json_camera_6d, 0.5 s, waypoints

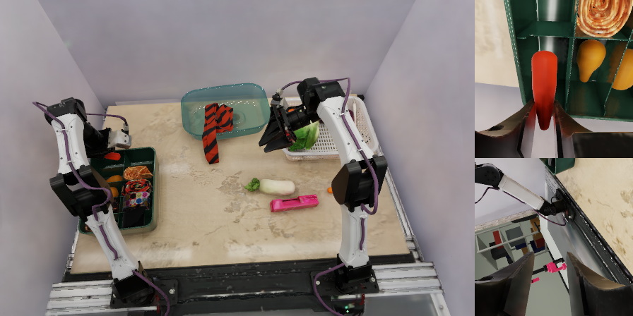R 81 -41 830, -88 38 28, 43 42 80, 39. L -472 -13 990, 18 40 90, 14 89 -43, 19. Camera 961, -1 -51 -86
{"right": {"position": [0.081, -0.041, 0.830], "rotation": [-0.186, -0.823, 0.536, 0.430, 0.422, 0.798], "gripper": 0.039}, "left": {"position": [-0.472, -0.013, 0.990], "rotation": [0.974, -0.201, -0.105, 0.138, 0.894, -0.427], "gripper": 0.019}}

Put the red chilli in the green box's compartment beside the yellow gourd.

{"right": {"position": [0.081, -0.041, 0.831], "rotation": [-0.185, -0.823, 0.538, 0.430, 0.424, 0.797], "gripper": 0.039}, "left": {"position": [-0.472, 0.006, 1.030], "rotation": [0.970, -0.212, -0.115, 0.139, 0.880, -0.454], "gripper": 0.005}}
